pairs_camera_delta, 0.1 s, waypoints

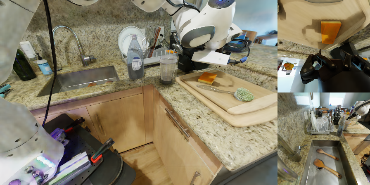R 403 -157 634, 44 36 82, -76 -34 55, 82. Camera 516, -7 -83 -55

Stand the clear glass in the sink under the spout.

position x=-56 y=-12 z=-25 rotation rx=-2.6 ry=+0.0 rz=+6.4 grip=-9
